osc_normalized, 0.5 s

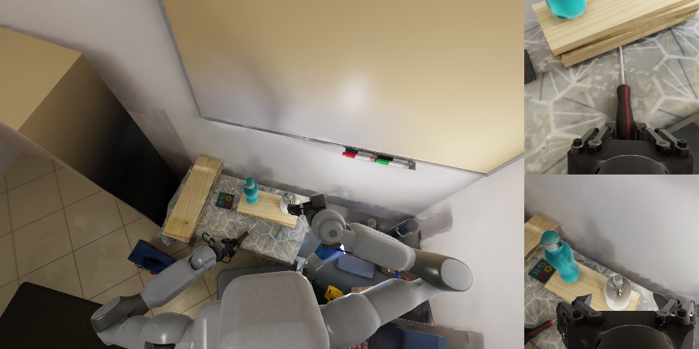R 417 -204 358, 56 10 -82, 17 -99 0, 89. L 353 79 18, 39 -45 -81, -75 -66 0, 25. Camera 79 -35 1342, 43 -3 -90, -10 -100 -2

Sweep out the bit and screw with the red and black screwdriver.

[0.000, 0.000, 0.000, 0.000, 0.000, 0.000, -1.00, 0.241, -0.188, 0.001, 0.012, 0.012, -0.165, 1.00]
